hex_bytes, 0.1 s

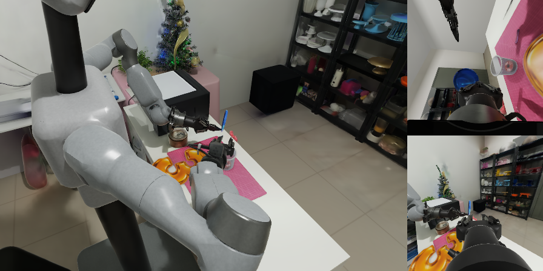R 89 659 777, 26 28 93, 96 2 -28, 33. L 74 754 952, 97 20 -14, -21 98 -4, 1. Camera 926, 0 64 77, 100 0 0

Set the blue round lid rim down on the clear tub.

7F87C28628318437E4A4A8437E681885A82E822FFF
